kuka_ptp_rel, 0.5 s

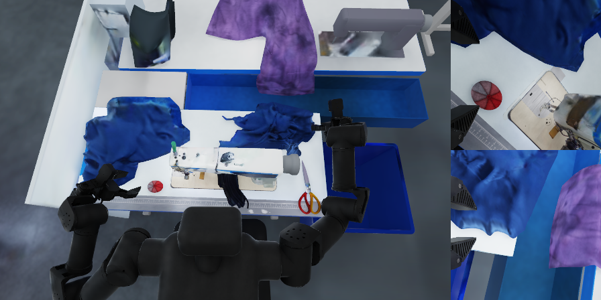R joints -35 -47 8 -82 -14 78 42, 565 -490 74, 44 12 -89, 19 -98 -4, 39. L joints 39 40 45 -146 -4 63 -79, 284 367 124, 36 -35 -87, -70 -71 -1, 84. Camera 68 -50 1209, 31 1 -95, 0 -100 -1

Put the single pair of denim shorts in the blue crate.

R: PTP_REL {A1 -5.81, A2 1.84, A3 4.72, A4 6.07, A5 -0.42, A6 1.19, A7 -3.11}
R: GRIP(37.7)
L: GRIP(85.2)
